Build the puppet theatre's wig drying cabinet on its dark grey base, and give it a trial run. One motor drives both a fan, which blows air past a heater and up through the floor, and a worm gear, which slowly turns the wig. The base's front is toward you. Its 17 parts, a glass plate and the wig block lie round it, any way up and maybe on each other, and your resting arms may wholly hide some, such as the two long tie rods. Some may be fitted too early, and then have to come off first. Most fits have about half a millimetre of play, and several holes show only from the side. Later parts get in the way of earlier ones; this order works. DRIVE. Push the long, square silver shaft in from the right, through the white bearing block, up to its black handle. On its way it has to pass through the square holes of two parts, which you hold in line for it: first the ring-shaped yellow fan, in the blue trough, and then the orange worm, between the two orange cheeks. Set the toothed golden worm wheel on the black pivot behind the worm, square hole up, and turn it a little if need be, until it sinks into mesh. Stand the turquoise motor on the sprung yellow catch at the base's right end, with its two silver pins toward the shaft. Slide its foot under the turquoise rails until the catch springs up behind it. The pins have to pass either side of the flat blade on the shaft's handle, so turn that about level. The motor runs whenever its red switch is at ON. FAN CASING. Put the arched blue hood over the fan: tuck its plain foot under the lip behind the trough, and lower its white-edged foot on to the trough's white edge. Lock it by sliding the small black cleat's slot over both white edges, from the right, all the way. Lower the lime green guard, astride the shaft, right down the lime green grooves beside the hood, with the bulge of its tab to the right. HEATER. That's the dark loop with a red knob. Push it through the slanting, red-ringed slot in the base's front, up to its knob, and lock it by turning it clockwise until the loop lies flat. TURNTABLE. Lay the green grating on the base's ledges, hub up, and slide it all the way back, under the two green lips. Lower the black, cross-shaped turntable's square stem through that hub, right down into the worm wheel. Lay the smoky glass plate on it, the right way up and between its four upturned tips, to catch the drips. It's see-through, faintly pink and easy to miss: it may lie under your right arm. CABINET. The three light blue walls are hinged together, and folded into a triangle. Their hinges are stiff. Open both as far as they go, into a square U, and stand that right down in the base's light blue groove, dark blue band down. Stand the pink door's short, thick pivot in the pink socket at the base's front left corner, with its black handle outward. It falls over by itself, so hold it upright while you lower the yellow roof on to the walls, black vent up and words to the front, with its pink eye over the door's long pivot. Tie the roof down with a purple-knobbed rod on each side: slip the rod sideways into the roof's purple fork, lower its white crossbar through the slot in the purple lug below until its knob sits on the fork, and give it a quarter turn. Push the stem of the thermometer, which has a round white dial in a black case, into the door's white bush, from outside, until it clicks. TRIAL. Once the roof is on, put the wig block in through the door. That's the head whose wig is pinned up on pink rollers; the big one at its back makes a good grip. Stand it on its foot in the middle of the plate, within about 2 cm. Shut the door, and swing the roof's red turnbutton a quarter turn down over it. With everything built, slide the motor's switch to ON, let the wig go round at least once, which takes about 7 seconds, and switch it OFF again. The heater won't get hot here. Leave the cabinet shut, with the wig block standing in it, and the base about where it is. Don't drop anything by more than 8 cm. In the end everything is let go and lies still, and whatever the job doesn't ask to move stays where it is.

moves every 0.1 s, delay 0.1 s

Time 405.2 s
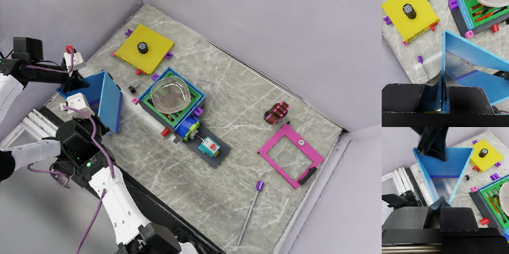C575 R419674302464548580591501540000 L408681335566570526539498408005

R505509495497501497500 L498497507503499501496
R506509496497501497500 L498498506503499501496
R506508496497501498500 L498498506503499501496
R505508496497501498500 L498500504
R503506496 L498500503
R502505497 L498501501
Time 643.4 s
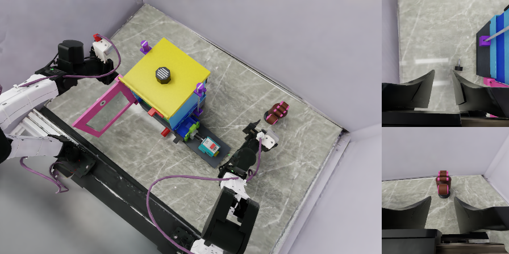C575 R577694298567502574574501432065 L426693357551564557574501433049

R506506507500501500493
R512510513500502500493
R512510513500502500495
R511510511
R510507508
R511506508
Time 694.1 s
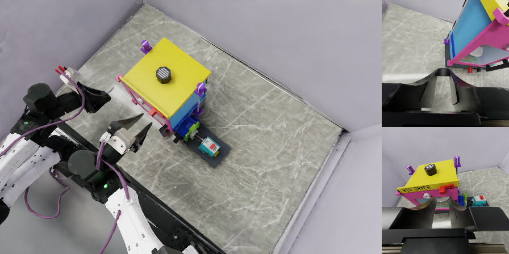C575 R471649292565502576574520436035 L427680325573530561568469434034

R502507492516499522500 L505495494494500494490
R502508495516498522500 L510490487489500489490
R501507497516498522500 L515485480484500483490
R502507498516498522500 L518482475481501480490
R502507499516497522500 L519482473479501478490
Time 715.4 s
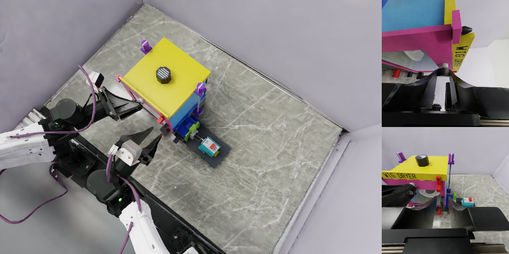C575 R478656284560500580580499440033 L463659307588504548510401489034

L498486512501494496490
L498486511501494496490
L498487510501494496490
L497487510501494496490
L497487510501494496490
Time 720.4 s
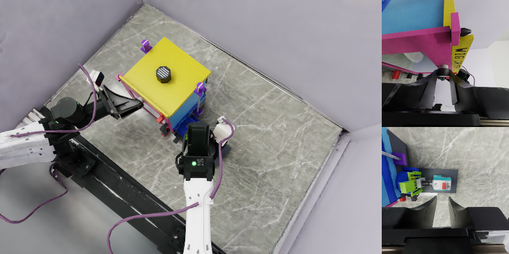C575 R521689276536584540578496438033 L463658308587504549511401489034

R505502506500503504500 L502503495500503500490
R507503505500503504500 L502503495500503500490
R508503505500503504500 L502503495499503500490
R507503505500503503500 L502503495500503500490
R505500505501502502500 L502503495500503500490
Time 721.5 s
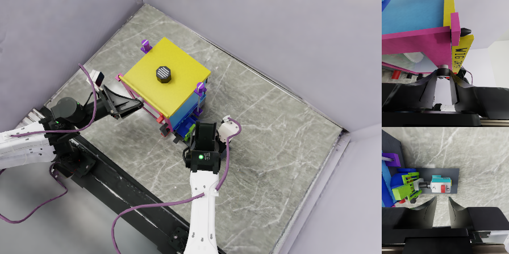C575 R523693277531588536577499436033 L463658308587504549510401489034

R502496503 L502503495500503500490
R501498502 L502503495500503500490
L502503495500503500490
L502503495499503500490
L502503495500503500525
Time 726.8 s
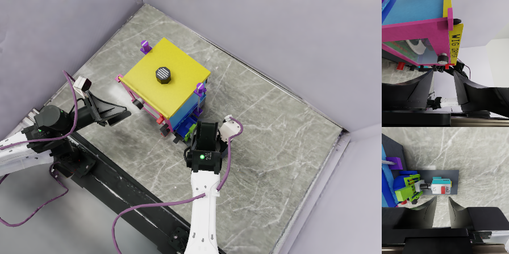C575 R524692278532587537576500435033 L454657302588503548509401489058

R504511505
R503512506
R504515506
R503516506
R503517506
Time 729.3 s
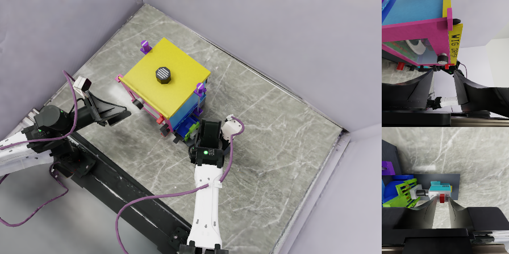C575 R526699280531588536576500435033 L454657302588503548509401489058

hold
hold
R500501499500501499474
R500500499500501499474
R500501499500501499482
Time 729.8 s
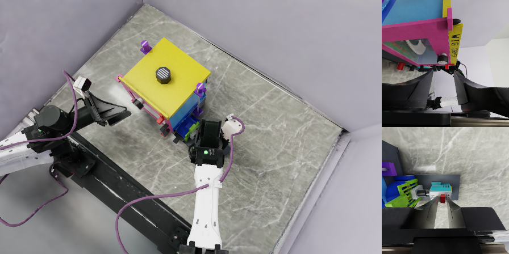C575 R526699281531588537576500435019 L454657302588503548509401489058

R501501499500501500495
R501501499500501500495
R501501499500501500495
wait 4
R497500502501500500490
R493499505502500501490
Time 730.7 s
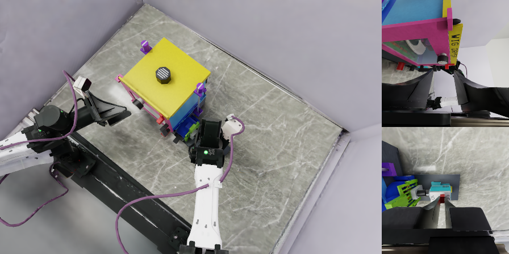C575 R526699281532588537576500435012 L454657302588503548509401489058

R491499508
R491498509503499502490
R489498511503499502490
R487498513504499503490
R485497515504498503490
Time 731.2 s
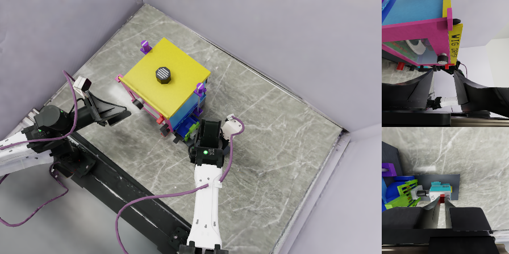C575 R526699281532587536575500434012 L454657302588503548509401489058

R483497517505498504490
R483497517505498504490
R484497516505498504490
R484497516505498504490
R484497516505498504490
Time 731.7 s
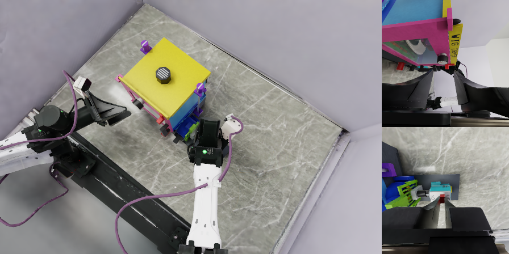C575 R526699281533587536575499434012 L454657302588503548509401489058

R484497516505498505490
R484497516505497505490
R485497516505498505490
R488497513505498504490
R490497511505498504490
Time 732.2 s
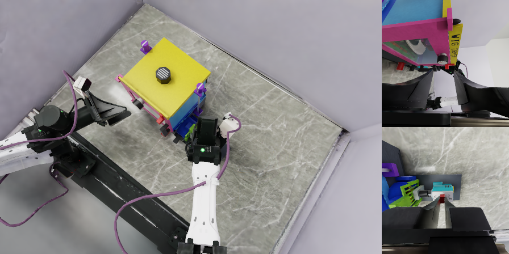C575 R524699282533587537575499434012 L454657302588503548509401489058

R495497507504498503490
R495497507504498503490
R495497507504498503490
R495497507504499503490
R495497507504499503490
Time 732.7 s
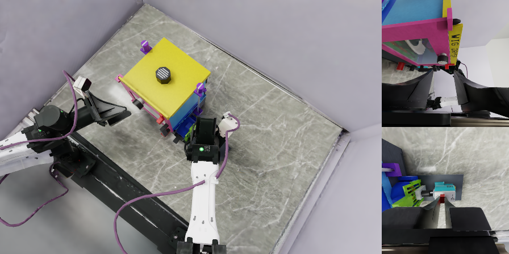C575 R524699283532587537575500434012 L454657302588503548509401489058

R495497507504499503490
R495497507504498503490
R495497507504499503490
R495497507504499503490
R495497507504499503490
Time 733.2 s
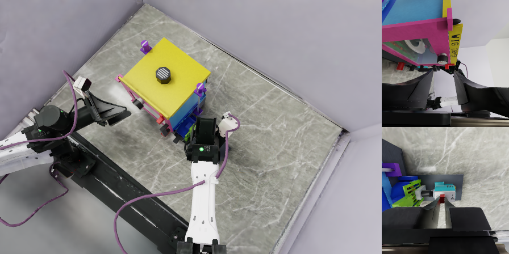C575 R524699283532587537575500434012 L454657302588503548509401489058

R495497507504498503490
R495497507504499503490
R495497507504499503490
R495497507504499503490
R495497507504498503490
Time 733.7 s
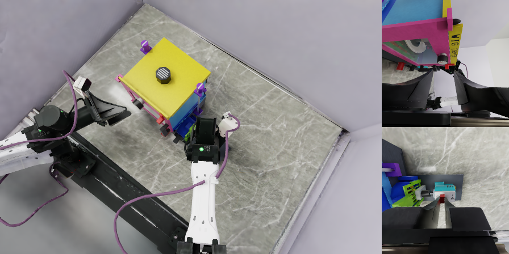C575 R524699283532587537575500434012 L454657302588503548509401489058

R495497507504499503490
R495497507504499503490
R495497507504499503490
R495497507504498503490
R495497507504498503490
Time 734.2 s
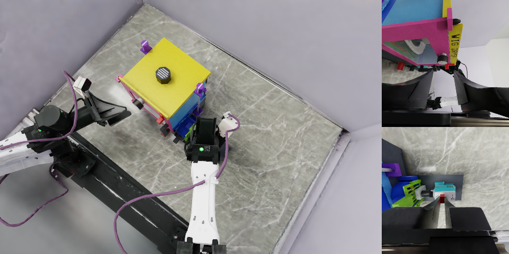C575 R524699283532587537575500434012 L454657302588503548509401489058

R495497507504499503490
R495497507504499503490
R495497507503499503490
R495497507504499503490
R495497507504498503490
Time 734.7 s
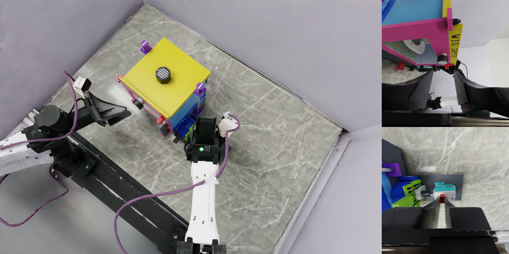C575 R524699283532587537575500434012 L454657302588503548509401489058

R495497507504499503490
R495497507504499503490
R495497507504499503490
R495497507504499503490
R495497507503499503490
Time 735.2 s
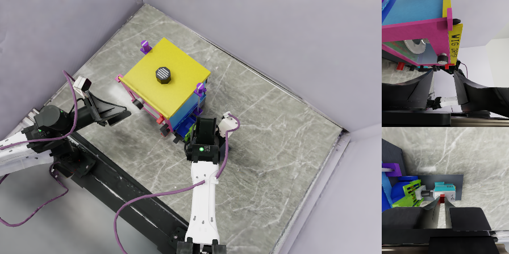C575 R524699283532587537575500434012 L454657302588503548509401489058

R495497507504498503490
R495497507504499503490
R495497507504499503490
R495497507503499503490
R495497507504499503490
R495497507504499503490
R495497507503498503490
R495497507504499503490
R495497507504499503490
R495497507504499503490
R495497507504499503490
R495497507503498503490
R495497507503499503490
R495497507504499503490
R495497507504499503490
R495497507504498503490
R495497507503499503490
R495497507503499503490
R495497507504499503490
R495497507504499503490
R495497507504499503490
R495497507503499503490
R495497507503499503490
R495497507504499503490
R495497507504499503490
R495497507504499503490
R495497507503498503490
R495497507503499503490
R495497507504499503490
R495497507504499503490
R495497507504499503490
R495497507504499503490
R495497507503498503490
R495497507503499503490
R495497507504499503490
R495497507504499503490
R495497507503498503490
R495497507504498503490
R495497507504498503490
R495497507503499503490
R495497507503499503490
R495497507503499503490
R495497507504499503490
R495497507504498503490
R495497507504498503490
R495497507503499503490
R495497507503499503490
R495497507504499503490
R495497507504499503490
R495497507503498503490
R495497507503498503490
R495497507504499503490
R495497507504499503490
R495497507503499503490
R495497507503499503490
R495497507504499503490
R495497507504499503490
R495497507504498503490
R495497507503499503490
R495497507503499503490
R495497507503499503490
R495497507504499503490
R495497507504499503490
R495497507503498503490
R495497507503498503490
R495497507503499503490
R495497507504499503490
R495497507504499503490
R495497507503498503490
R495497507503498503490
R495497507503499503490
R495497507504499503490
R495497507504498503490
R495497507503499503490
R495497507503499503490
R495497507504499503490
R495497507504499503490
R495497507503499503490
R495497507503498503490
R495497507504499503490
R495497507504499503490
R495497507503499503490
R495497507503499503490
R495497507504498503490
R495497507504499503490
R495497507503499503490
R495497507504499503490
R495497507504499503490
R495497507503498503490
R495497507503498503490
R495497507504499503490
R495497507504499503490
R495497507503499503490
R495497507503499503490
R495497507504499503490
R495497507504498503490
R495497507503498503490
R495497507503499503490
R499498503502499502490
R503499499501500501490
R506500495500500500490
R509501492498501499490
R512501489497501498490
R514502486497501498490
R516502484496501497490
R518503482495502496490
R519504480495502496490
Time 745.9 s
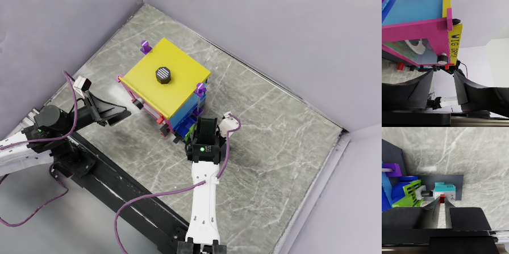C575 R524699283532587537575501434012 L454657302588503548509401489058

R520504478494502495490
R521504477493502495490
R519504478493502495490
R519504478493502494490
R519504478493502494490
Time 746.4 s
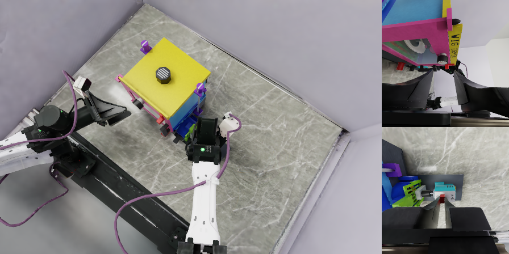C575 R524699283531587537575501434012 L454657302588503548509401489058

R519504478493502494490
R519504478493502494490
R518505478493502495490
R517504479493502495490
R514504482493501495490
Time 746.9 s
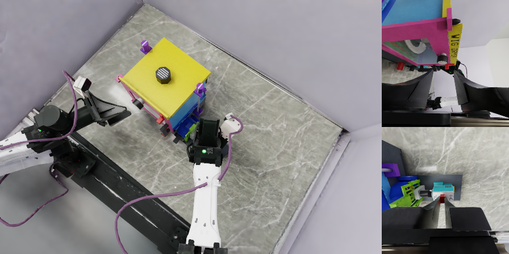C575 R525699282531587537575501434012 L454657302588503548509401489058

R510504485494501495490
R509504486494501495490
R509504487494501496490
R507504488494501496490
R506504489494501496490
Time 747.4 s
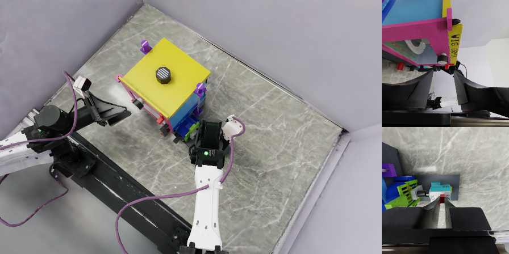C575 R527699281532587537575501434012 L454657302588503548509401489058

R504503492496501497490
R502502496497500498490
R501501497
R499501499499499499490
R497500501500499500490
R497500502
R497500500
R497501500
R497501500
R497500500
R497501500
R497501500
R497501500
R497500500
R497501500499499500538
R497500500499499500538
R496500501500499500533
R490498510504498504500
R488497514506498505500
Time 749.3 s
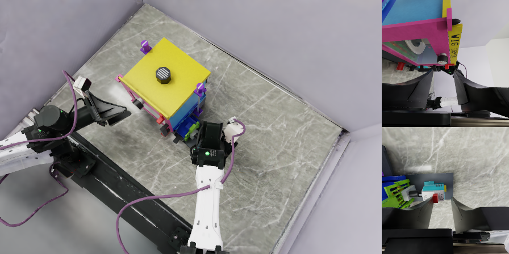C575 R529700277536588532574494433049 L454657302588503548509401489058

R490497513505498505500
R490497513505498504500
R491497512505499504500
R493497511505499503500
R492488506504499502500
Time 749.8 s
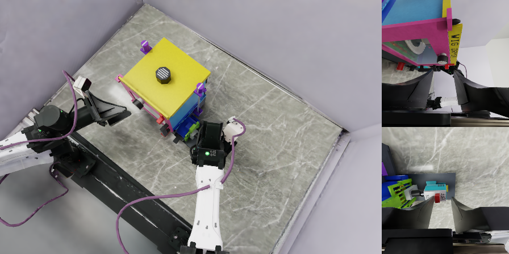C575 R528700278534588533575496434049 L454657302588503548509401489058

R492479501
R490466494
R490453489
R491450485
R493454483
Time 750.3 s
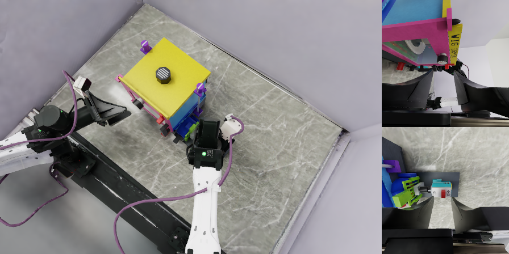C575 R524693280531587538576501435049 L454657302588503548509401489058

R496472483498502499500
R499487484496502499500
R501495487496502499500
R503495490497502498500
R503494492498502498500
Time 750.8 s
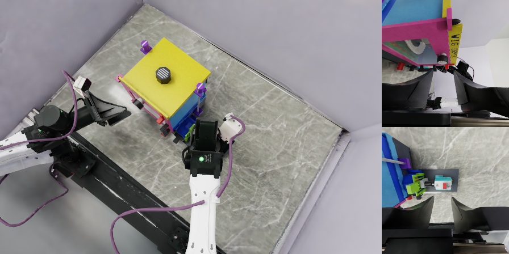C575 R522685277531587538576502435049 L454657302588503548509401489058

R503494493
R503493495
R503493497
R503494498
R502496499
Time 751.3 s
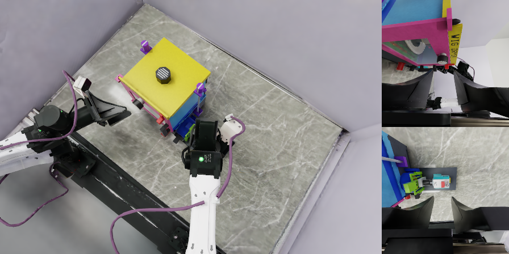C575 R523684276532588536575500434049 L454657302588503548509401489058

R501498500
hold
hold
hold
hold
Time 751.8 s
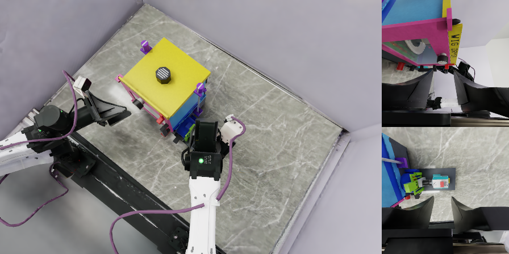C575 R523683275533587536575499434049 L454657302588503548509401489058

hold
hold
hold
hold
hold
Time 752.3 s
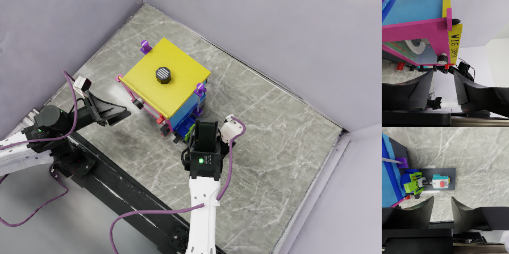C575 R523683275533587536575499434049 L454657302588503548509401489058

hold
hold
hold
hold
hold
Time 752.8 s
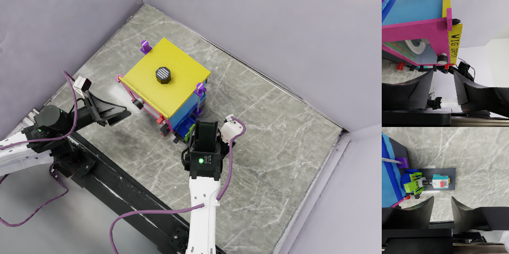C575 R523683275533587536575499434049 L454657302588503548509401489058

done
